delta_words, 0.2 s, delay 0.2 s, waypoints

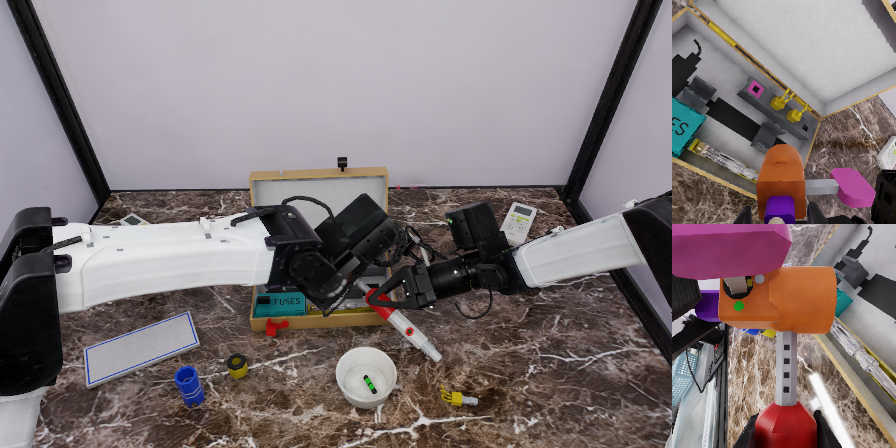R 63 566 480, -93 36 -6, 26 76 59, 30. L -2 506 495, 8 69 72, 68 -57 46, 34. Camera 663, -1 65 76, 100 1 0

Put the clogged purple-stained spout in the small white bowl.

R up 1 away 1 tipaway 0 close 12 L right 2 down 2 away 1 tipright 1
